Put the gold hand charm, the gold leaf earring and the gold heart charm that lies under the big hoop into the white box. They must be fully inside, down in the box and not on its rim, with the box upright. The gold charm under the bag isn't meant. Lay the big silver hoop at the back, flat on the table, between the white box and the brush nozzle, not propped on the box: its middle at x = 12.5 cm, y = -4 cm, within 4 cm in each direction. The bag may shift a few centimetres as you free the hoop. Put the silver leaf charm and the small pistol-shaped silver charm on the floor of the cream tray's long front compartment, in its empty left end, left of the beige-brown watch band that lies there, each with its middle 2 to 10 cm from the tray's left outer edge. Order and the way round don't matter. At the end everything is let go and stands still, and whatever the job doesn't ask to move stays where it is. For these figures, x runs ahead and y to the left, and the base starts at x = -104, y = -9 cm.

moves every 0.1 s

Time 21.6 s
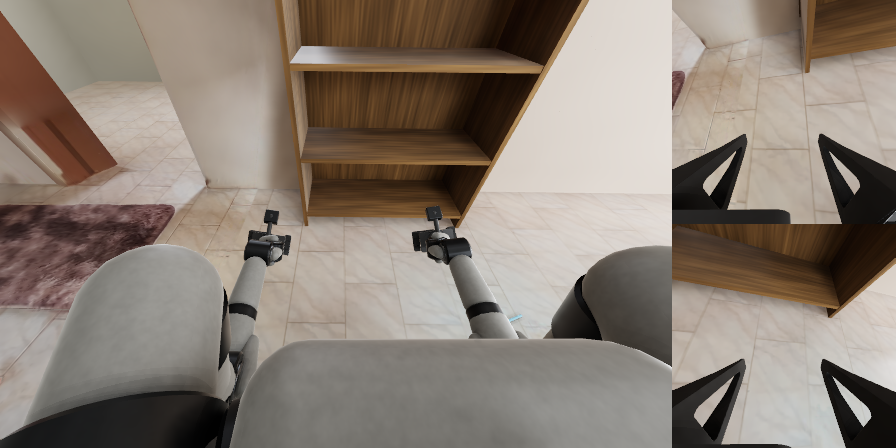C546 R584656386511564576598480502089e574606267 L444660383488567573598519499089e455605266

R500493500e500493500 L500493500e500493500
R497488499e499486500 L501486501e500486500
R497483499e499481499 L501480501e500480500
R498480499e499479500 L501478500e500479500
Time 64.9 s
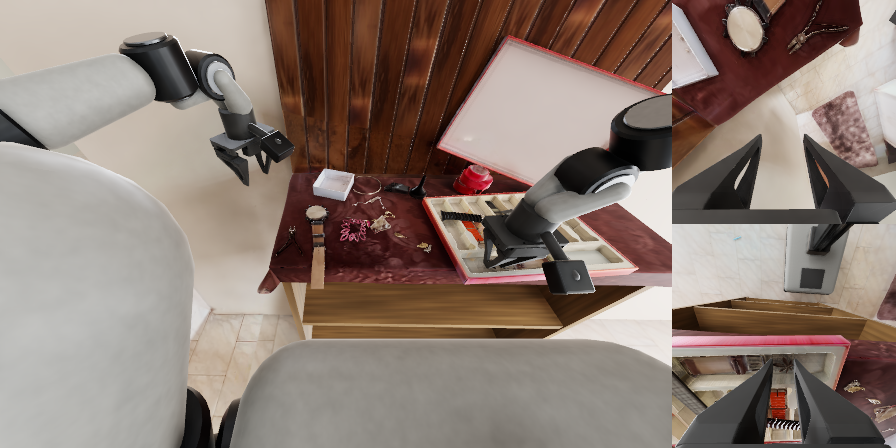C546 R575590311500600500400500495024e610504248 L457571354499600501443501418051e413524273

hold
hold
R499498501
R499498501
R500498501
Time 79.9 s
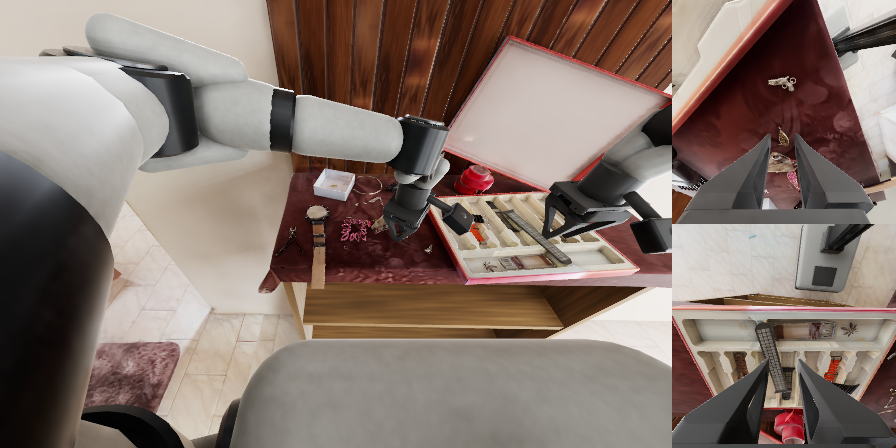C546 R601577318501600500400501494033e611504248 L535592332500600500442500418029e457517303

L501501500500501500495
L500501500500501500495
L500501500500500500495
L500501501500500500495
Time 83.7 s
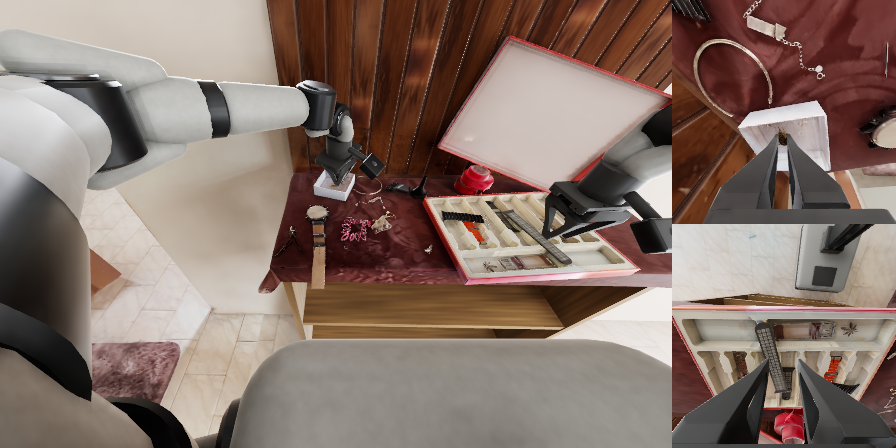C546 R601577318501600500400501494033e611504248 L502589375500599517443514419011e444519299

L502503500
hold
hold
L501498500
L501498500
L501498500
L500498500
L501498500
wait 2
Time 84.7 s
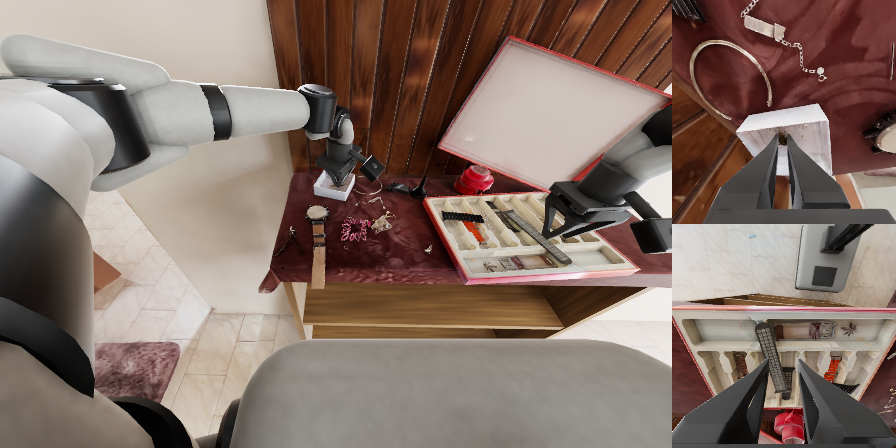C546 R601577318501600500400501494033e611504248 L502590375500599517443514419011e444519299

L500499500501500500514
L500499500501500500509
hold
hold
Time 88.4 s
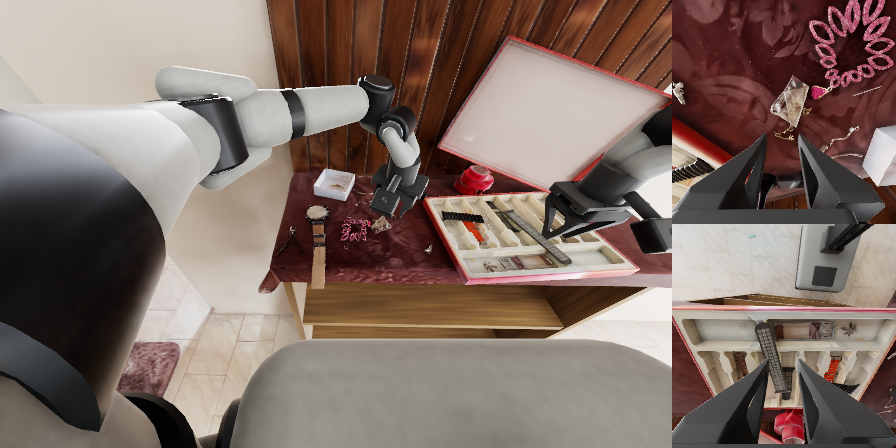C546 R601577318501600500400501494033e611504248 L533591348501600503414499550039e464526308

L499505500
L500505500
L500504500
L501503499
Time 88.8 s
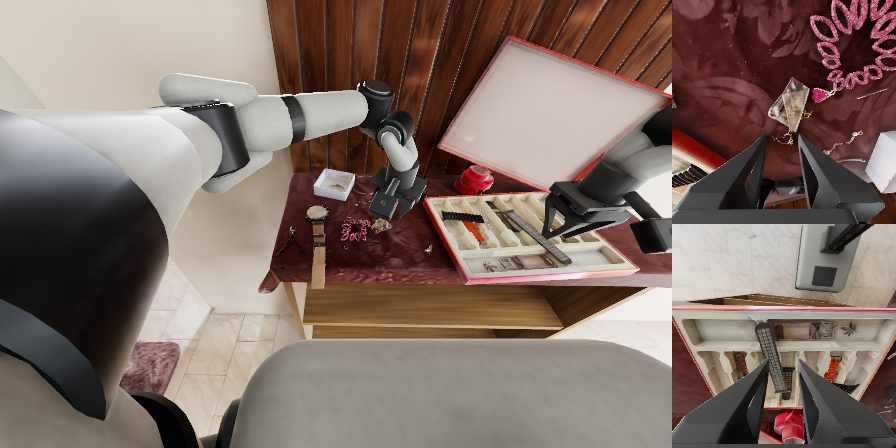C546 R601577318501600500400501494033e611504248 L533592348501600503414499550039e464527308

L500502500
L500502500
L500502499500500500495
L500502499500500500495
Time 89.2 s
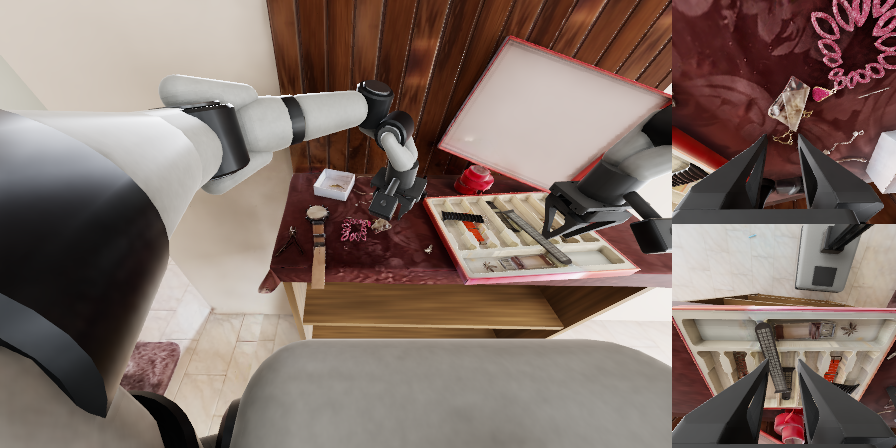C546 R601577318501600500400501494033e611504248 L533593348501600503414500550037e463527308

L499502499500500500495
L500502499499500500495
L499501499499500500495
L500501499499500500495
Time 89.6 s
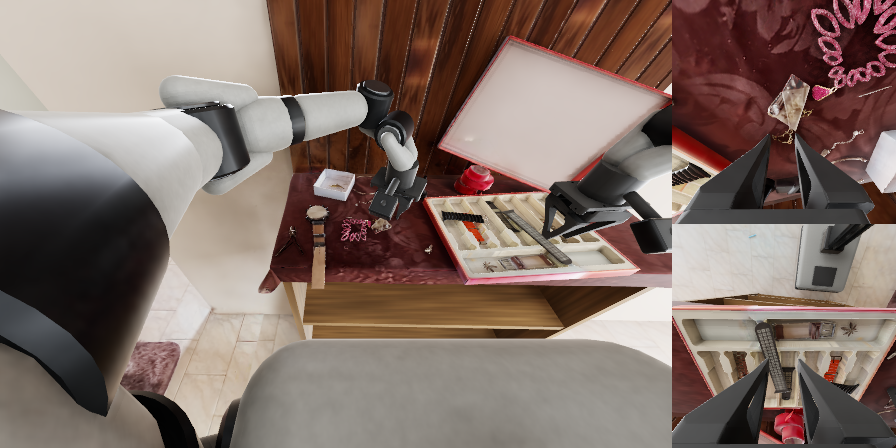C546 R601577318501600500400501494033e611504248 L533593348502600503414500550030e463527308

L500501499500500500495
L500501499500501500495
L500501498499500500495
L500501498499500500495
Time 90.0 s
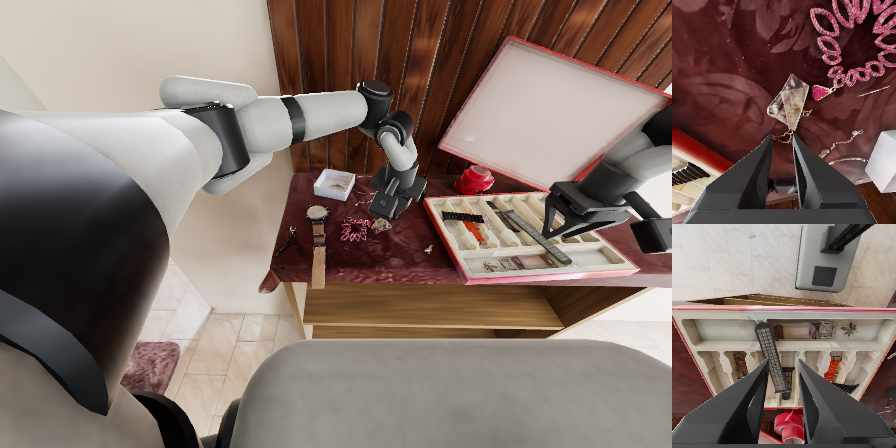C546 R601577318501600500400501494033e611504248 L533592348502600503413500550025e463527308

L500501498499501500495
L500501499500501500495
L500501498499500500508
L500501498
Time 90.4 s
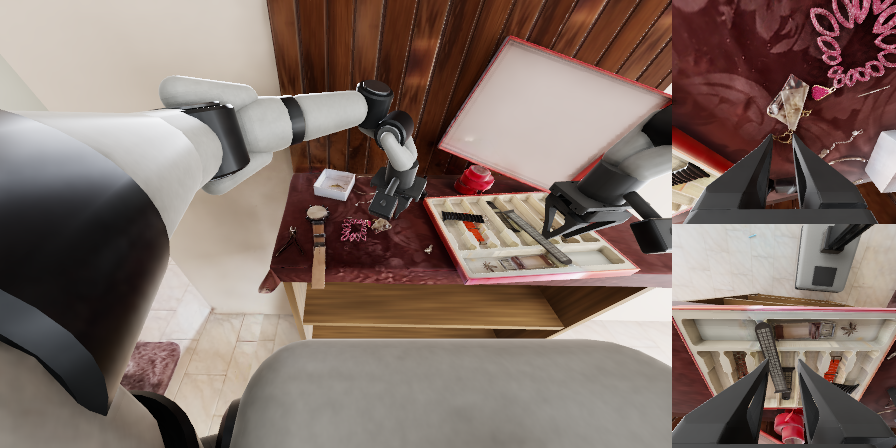C546 R601577318501600500400501494033e611504248 L533592348502600503413500550025e463527308

hold
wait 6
L500494499
L500487499
L498474501501497500500
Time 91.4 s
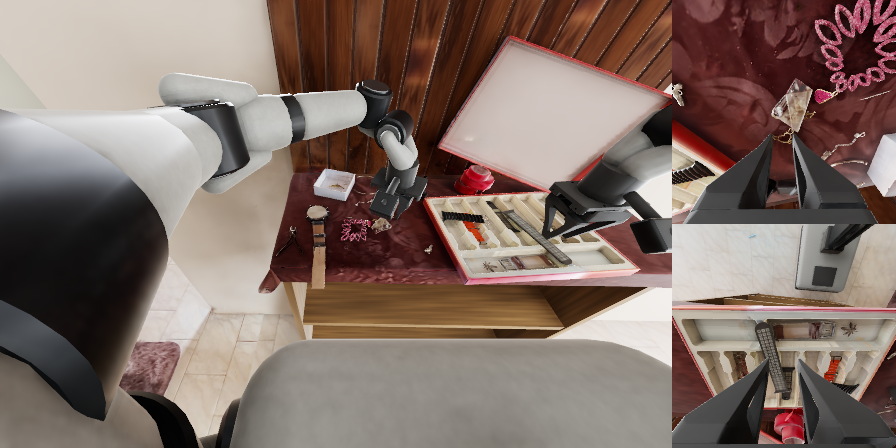C546 R601577318501600500400501494033e611504248 L534591347503600500413502550025e463526308

L497463504503492500500
L481466517505484501500
L466475527505479501500e479473487
L455486533505475500500e475481486
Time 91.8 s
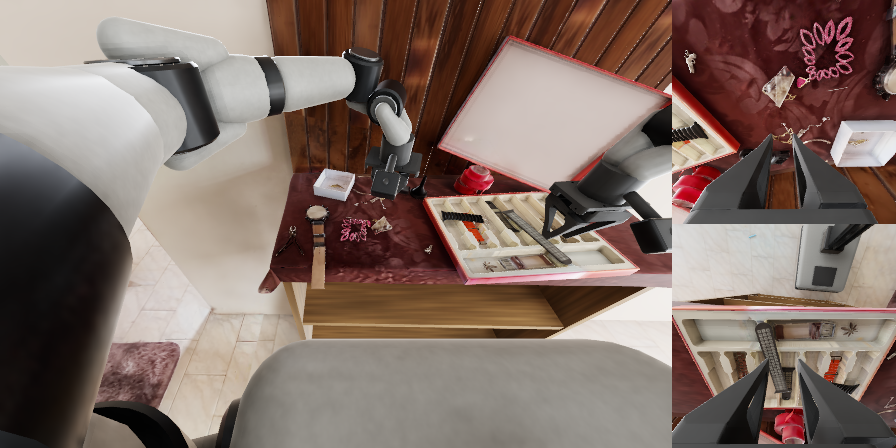C546 R601577318501600500400501494033e611504248 L527581353503600505404501529025e458517304

L453492535505474499500
L453494535504475499500
L455495533504476499500
L457499532504476499500
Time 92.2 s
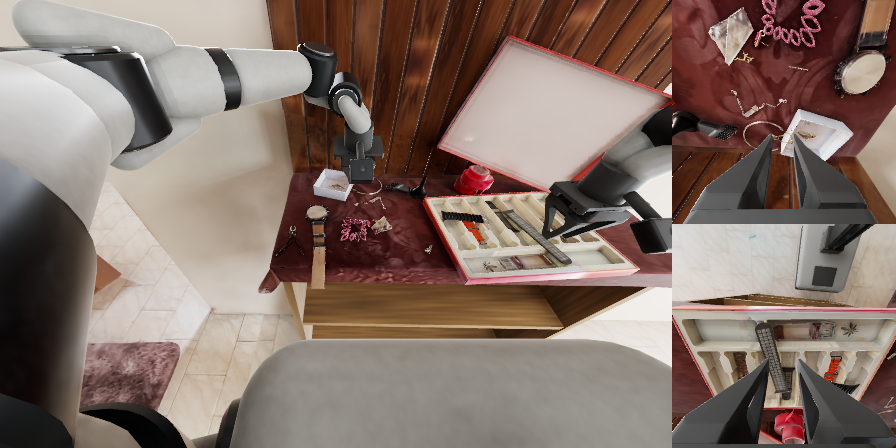C546 R601577318501600500400501494033e611504248 L510580366502599511400503495025e450515301

L457502530504477499500
L470512520503484500500
L481521512502490500500
L492520505500496500500
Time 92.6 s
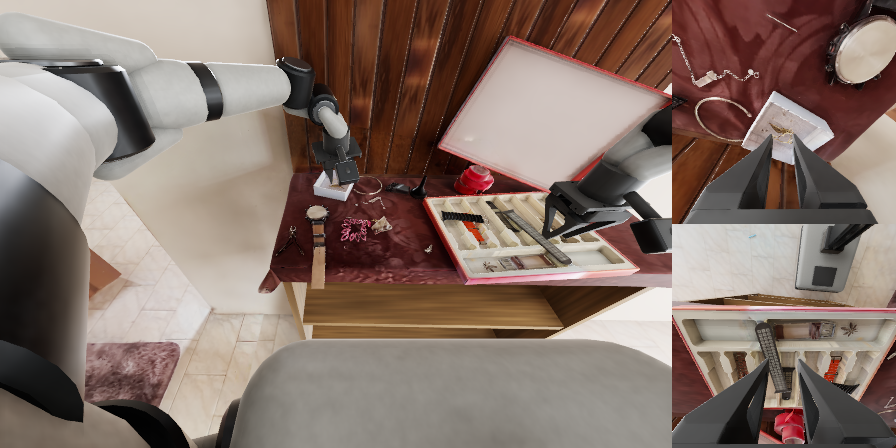C546 R601577318501600500400501494033e611504248 L500587372501599514403504476025e446517299

L496513502
L498505502
L500501502
L500499503
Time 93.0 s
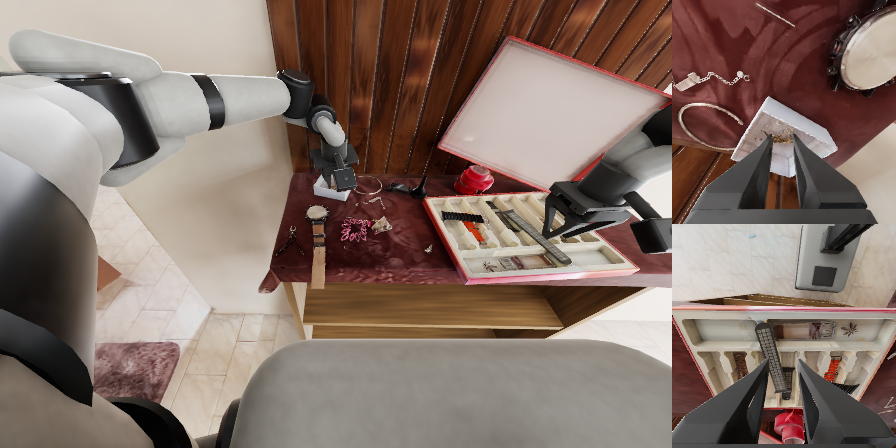C546 R601577318501600500400501494033e611504248 L500590373501599513403504475025e446519300

L500498502
L500497502
L499497502
L498497502
L498497502
L498497502
L499497502
L500498501
L500498501
hold
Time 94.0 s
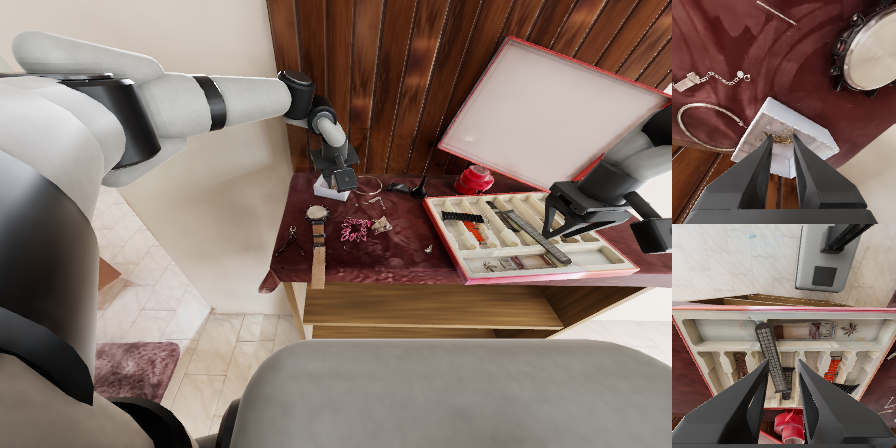C546 R601577318501600500400501494033e611504248 L500590373501599513403504475025e446519300

R500500500500500500495 L500499500500500500514
R500500500500500500495 L499499500500500500509
hold
hold
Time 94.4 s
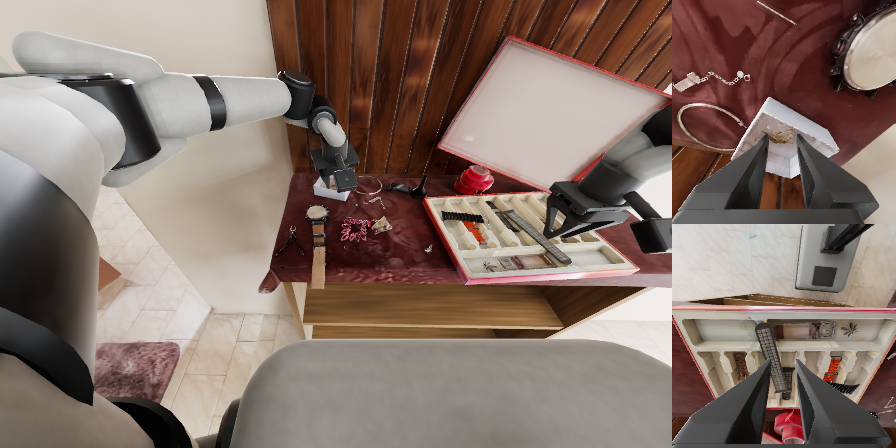C546 R601577318501600500400501494028e611504248 L500590373501599513403504475035e446519300

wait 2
R493500500500503501500 L500492500
R486500501500507501500 L500484500
R477500503500511499500 L499471500
R468499506501513499500 L497463499
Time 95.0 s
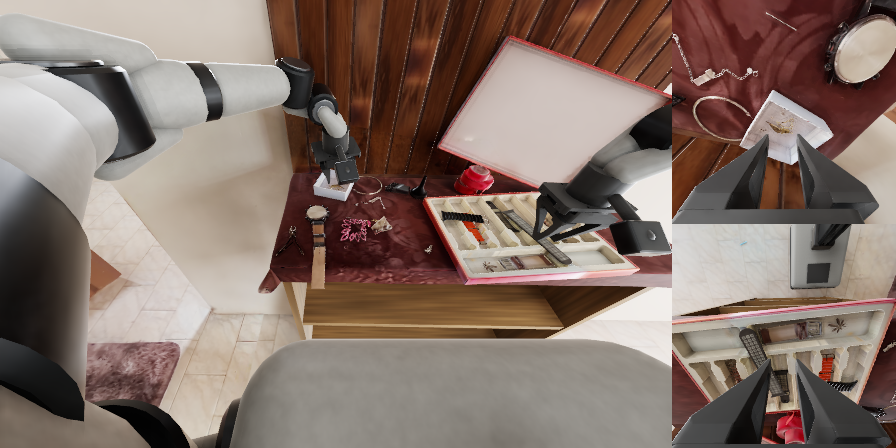C546 R594578318499600499400499507028e610503247 L500583373501599514403504475034e445516299

R459498506501516499500 L482468490
R453499505501519499500 L469477480
R448499504500520499500 L463489478
R448499503500520499500 L466496481
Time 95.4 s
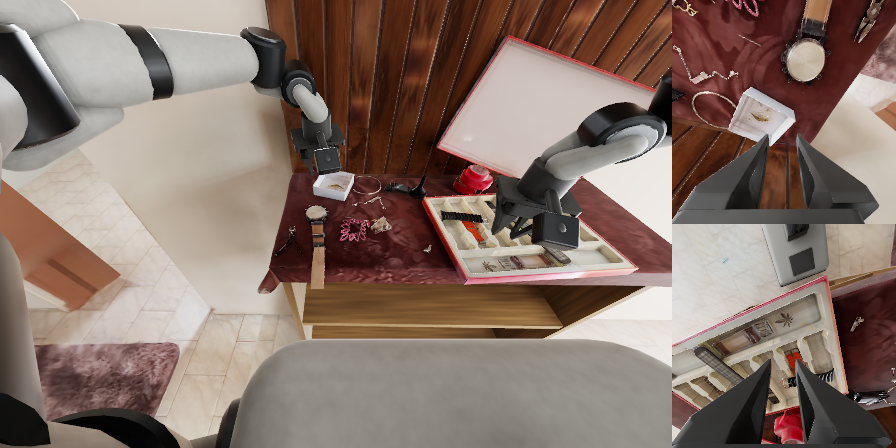C546 R575578320499600501407499537028e608501247 L489575366500599514403503475034e439510291

R448500502500520499500 L478499485
R448501501499520499500 L486499489
R451507501499519499500 L494498494
R455513500499518499500 L498499497
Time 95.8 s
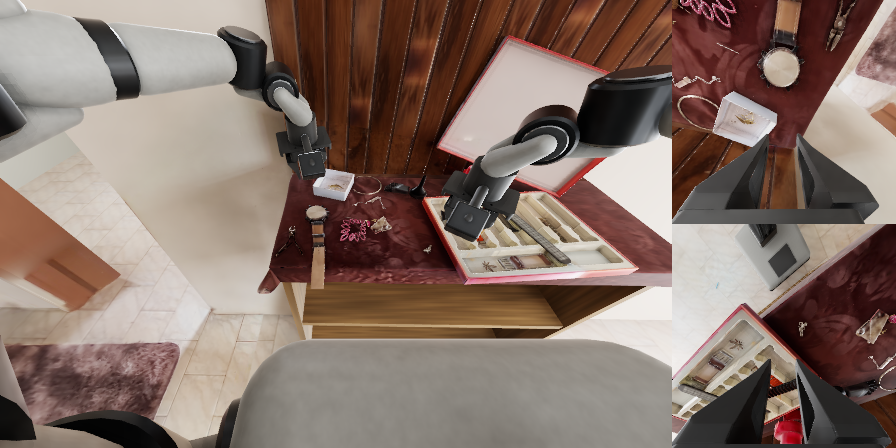C546 R555580322500600501423500564028e606500252 L484575363500599514403503474034e435508287

R469522498499514500500e498506524 L501499498
R481527498500509501500e500510522 L501499498
R492525498499504500500 L501499498
R495517499 L501499498
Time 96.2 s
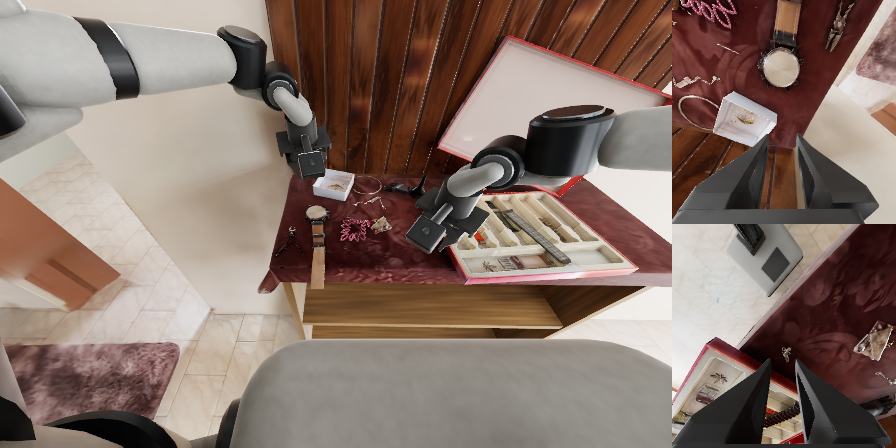C546 R548588322500600500430500572028e605502259 L484575363500599514403504475034e435508287

R496509500
R499504500
hold
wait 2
R500504501
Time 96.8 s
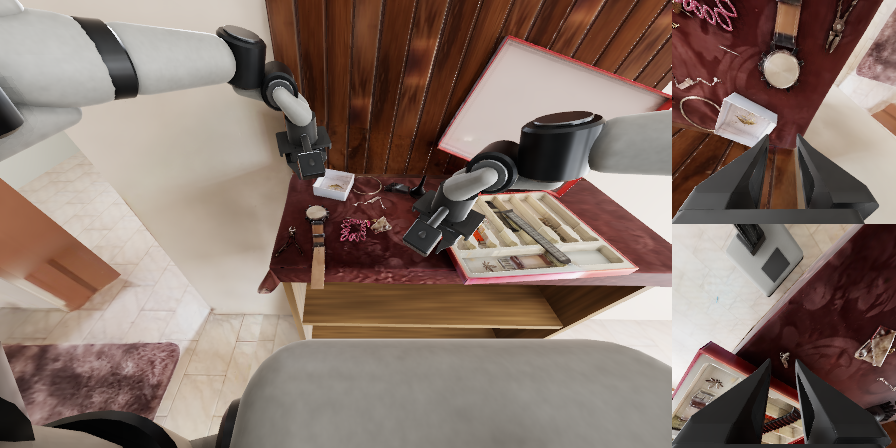C546 R548590322500600500430500572028e605503260 L484575363500599514403504475034e435508287

R499506501
R499507499
R499506499
R499505500
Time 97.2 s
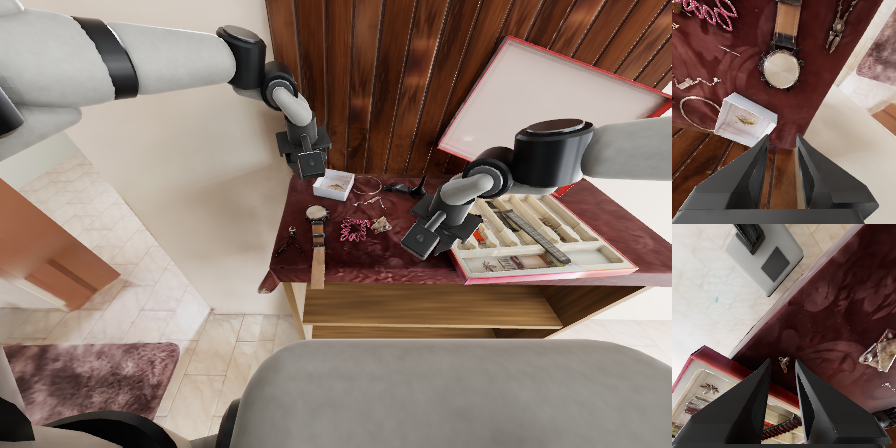C546 R548592322500600500430500572028e605503262 L484575363500599514403504475034e435508287

R499504500
R500503500
R500503500
R500502500500500500495
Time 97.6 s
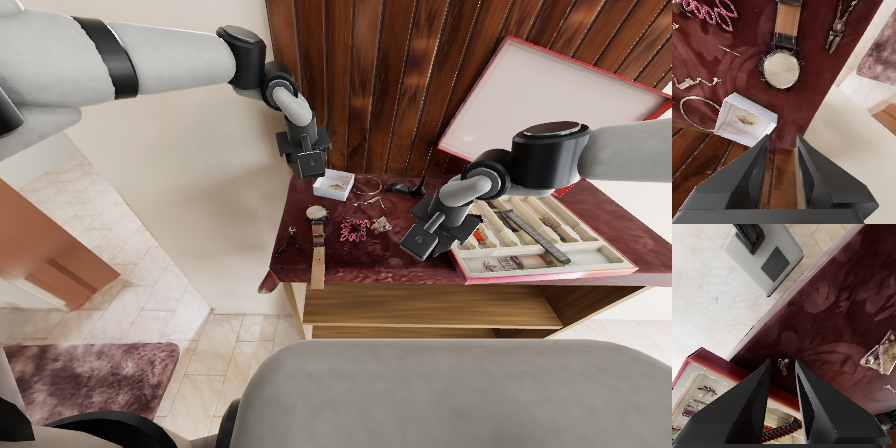C546 R548592322500600500430500572028e605503262 L484575363500599514403504475034e435508287

R500502500500500500495
R500502500500500500495
R500502499500500500495
R500502499500500500495
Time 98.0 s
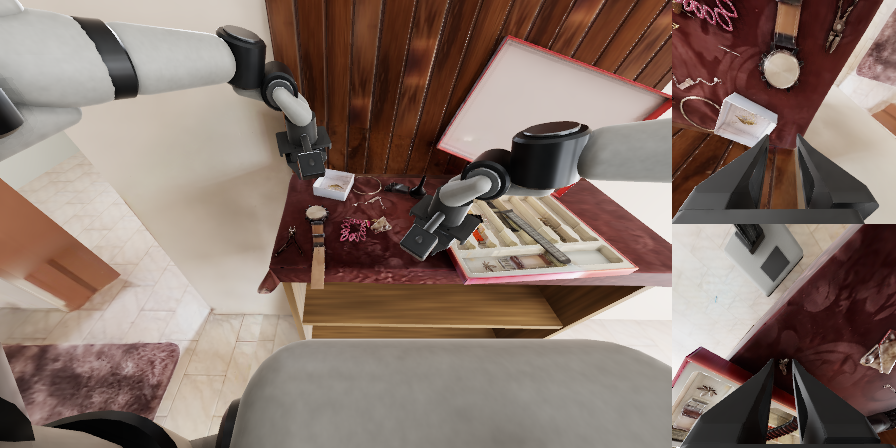C546 R548592322500600501430500571020e605503262 L484575363500599514403504475034e434508287

R500502499499500501495
R500502499499500501495
R500502499499500500495
R500501499500500500495
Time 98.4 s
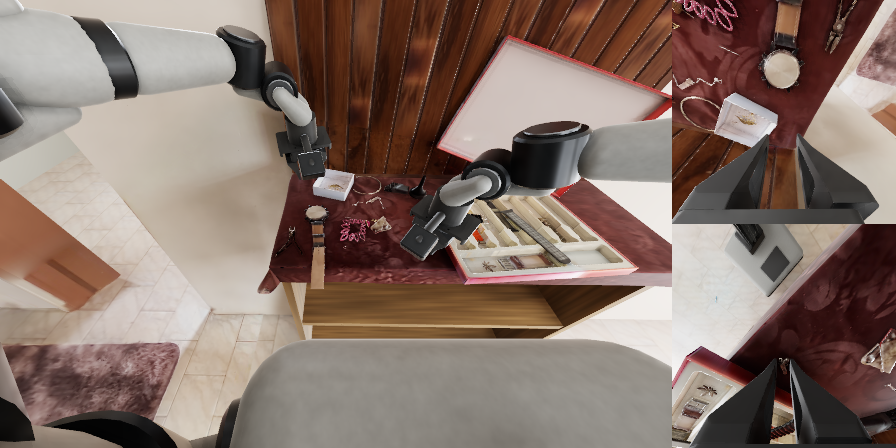C546 R548592322500600501430500572015e605503262 L484575363500599514403504475034e434508287

R500501498500500500495
R499501498500500500495
R500501499499500500495
R500501499499500500495
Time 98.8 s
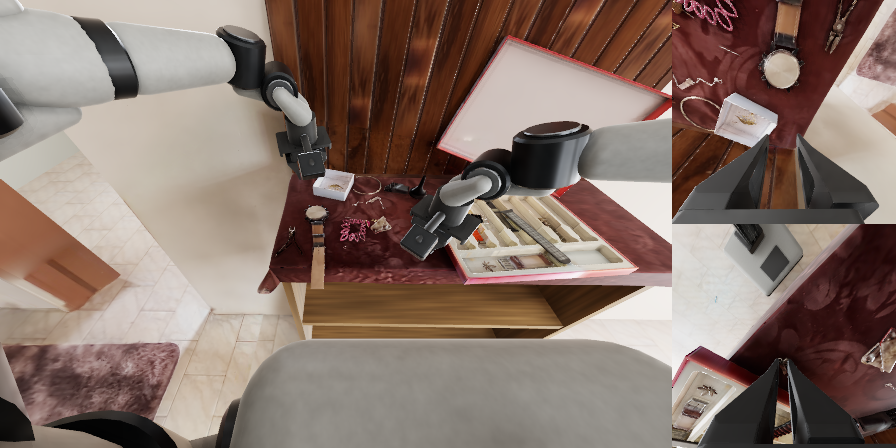C546 R548592322500600501430500572010e605503262 L484575363500599514403504475034e434508287

R499501498499500501495
R499501498499500501495
R499501498499500500507
hold
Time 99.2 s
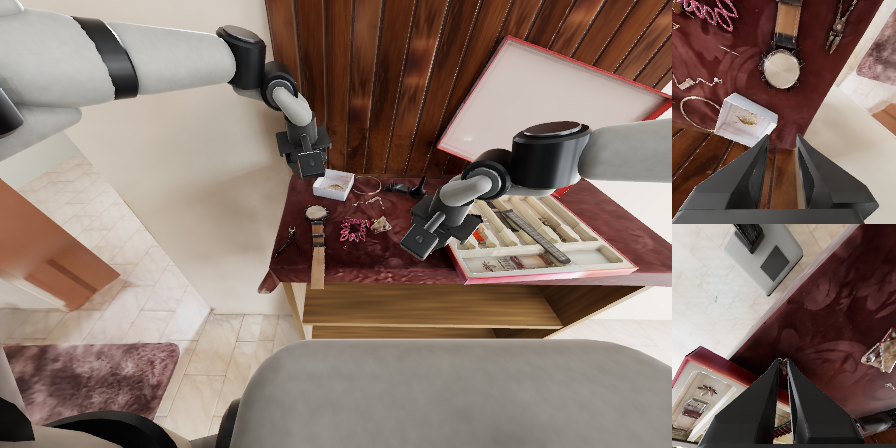C546 R548592322500600501430500572010e605503262 L484575363500599514403504475034e434508287

hold
R499501498
hold
R500501498
R499501498
R499501498
R500493498
R500485498
R502472497500507500500
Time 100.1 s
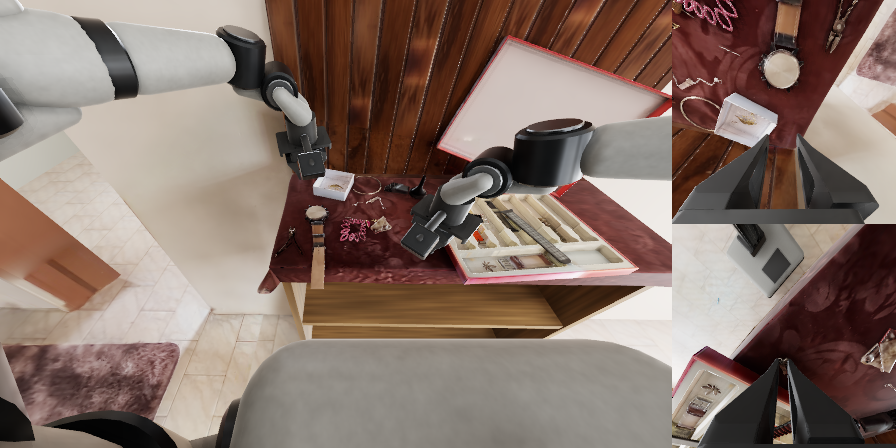C546 R548590321500600499432501573010e605503260 L484575363500599514403504475034e434508287

R505460498501515500500
R519468490501525500500
R533481482500530500500
R540495475499532500500
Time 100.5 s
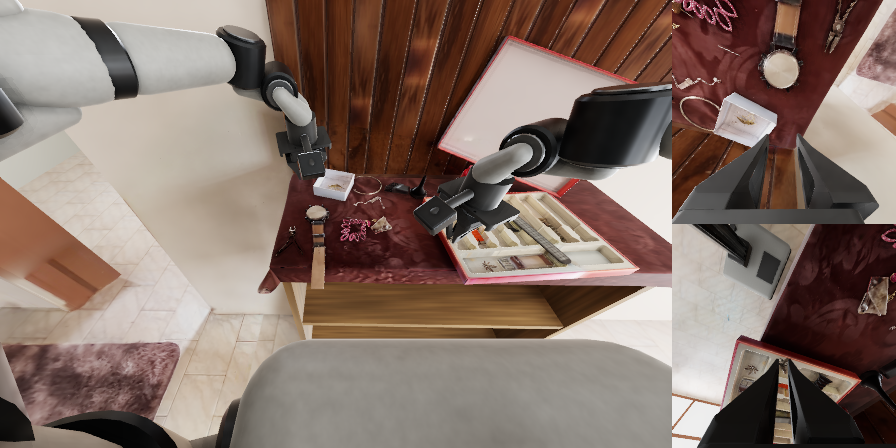C546 R557580317500600501462499592010e606499248 L484575363500599514403504475034e435508287

R540501474499532500500
R526513482500524500500
R514523491501516501500
R502524494499507501500
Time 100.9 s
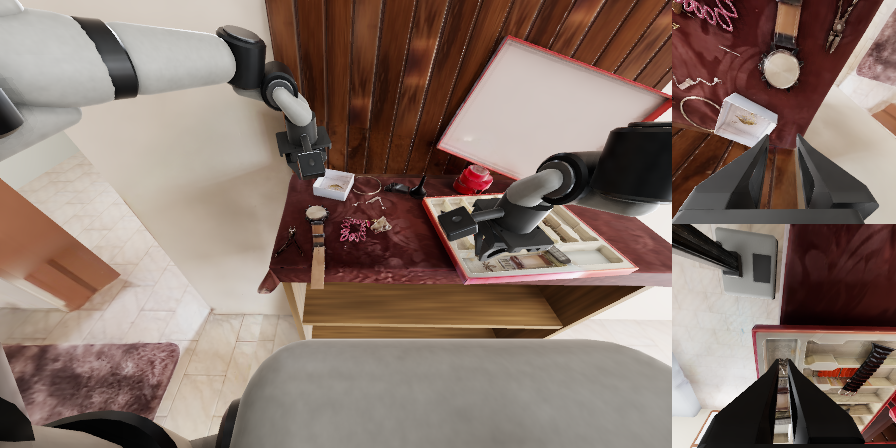C546 R567585312501600502491498600010e607501239 L484575363500599514403504475034e434508287

R499518495e497498509
R497509499e495495506
R498503502
R496497504
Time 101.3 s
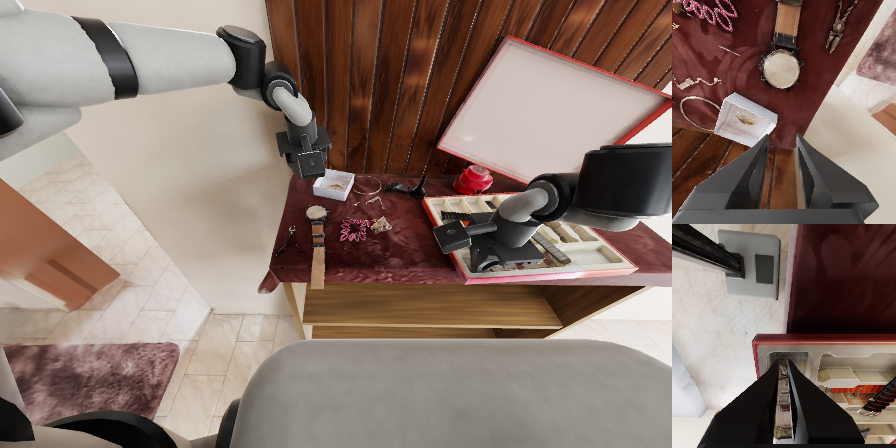C546 R567591310501600499494501600010e607500242 L484575363500599514403504475034e434508287

R497499501
R498498500
R498498500
R497498500
R498498501
R498499500
hold
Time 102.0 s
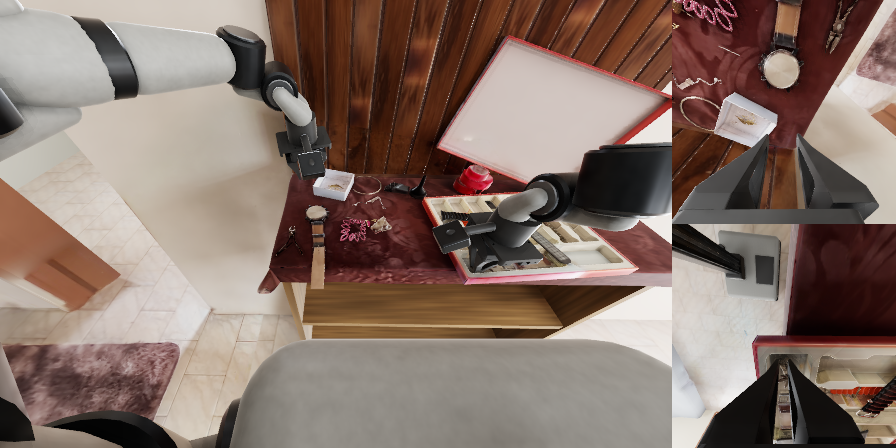C546 R567591310500600499493501600010e607500242 L484575363500599514403504475034e434508287

hold
hold
R500499500501500500514
R500499500501500500509
hold
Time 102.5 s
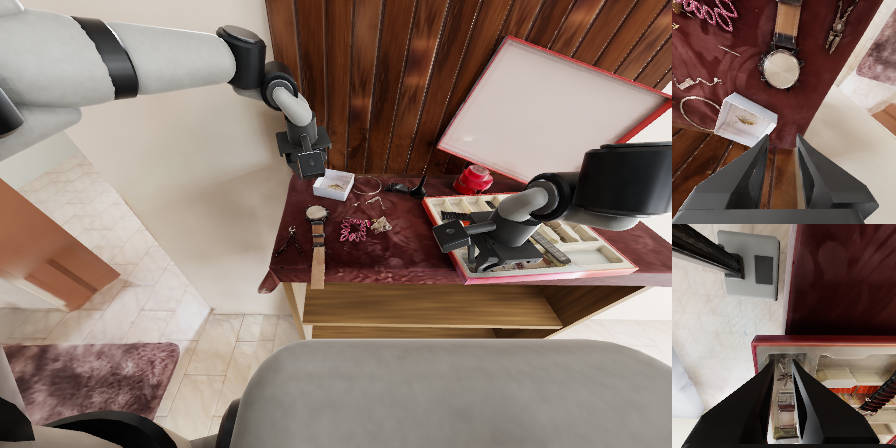C546 R566591310500600500493500600020e606500242 L484575363500599514403504475034e434508287

hold
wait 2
R500492500
R500484500
R500472499
